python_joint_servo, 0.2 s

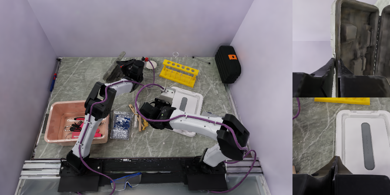R joints 59 89 59 -35 66 62, 283 -109 166, 87 -33 -36, -34 -94 2, 0. L joints -31 141 101 23 -58 70, 578 143 141, 88 46 -15, -8 -17 -98, 8. Camera -166 9 965, 52 -3 -86, -2 -100 2
right.servo_j([1.031, 1.547, 1.024, -0.617, 1.160, 1.083])
right.gripper.move(0.000)
left.servo_j([-0.547, 2.456, 1.765, 0.400, -1.011, 1.219])
left.gripper.move(0.008)

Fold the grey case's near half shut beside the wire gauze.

left.servo_j([-0.552, 2.471, 1.770, 0.416, -1.046, 1.224])
left.gripper.move(0.000)
